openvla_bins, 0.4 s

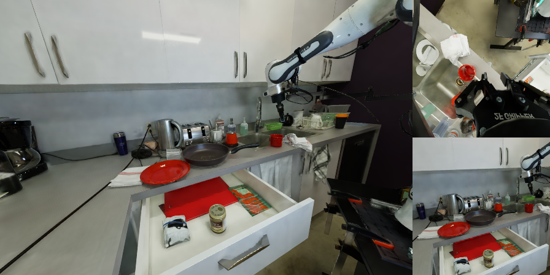R 485 -117 822, 30 93 19, -44 32 -84, 44. Camera 351, -7 -97 -25

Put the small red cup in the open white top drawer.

141 147 166 118 132 119 128
